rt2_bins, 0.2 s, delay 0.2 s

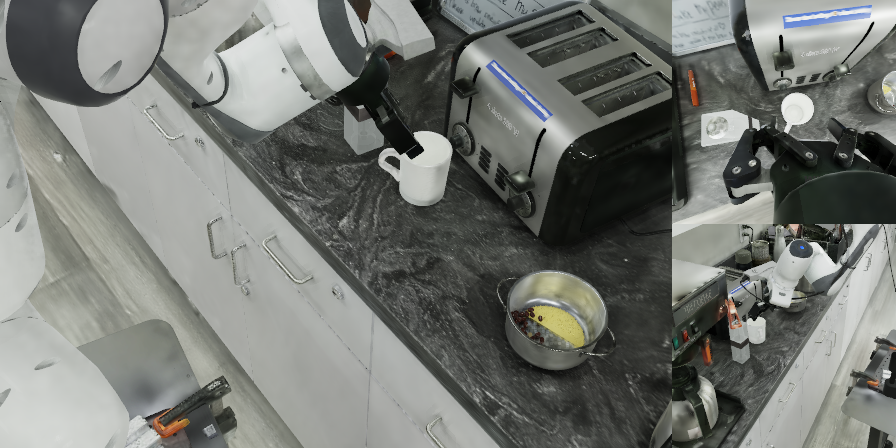R 543 260 126, 53 -8 -85, -16 -99 -1, 88. Camera 79 -459 888, 30 60 -74, 89 -45 0

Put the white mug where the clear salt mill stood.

0 128 128 128 128 128 128 0
